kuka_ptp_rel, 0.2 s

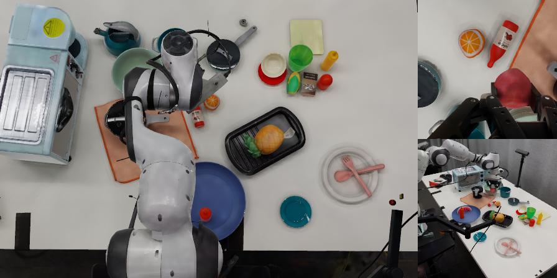R joints 1 36 -2 -84 2 120 -42, 712 -2 144, -1 0 -100, -65 76 1, 42. Camera 302 -82 1384, 21 1 -98, 2 -100 0

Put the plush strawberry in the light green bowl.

PTP_REL {A1 1.83, A2 2.06, A3 0.62, A4 3.59, A5 -0.44, A6 -0.99, A7 1.72}
GRIP(2.7)
